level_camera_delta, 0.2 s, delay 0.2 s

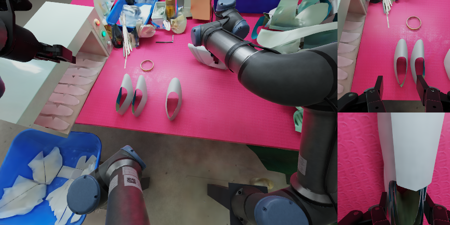R 252 712 640, 12 99 -6, 44 0 90, 47. L -339 335 326, 6 88 46, 99 -1 -11, 48. Camera 764, -6 92 39, 100 6 0

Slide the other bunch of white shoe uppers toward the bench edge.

R453500508500500500492 L500500500500500500501
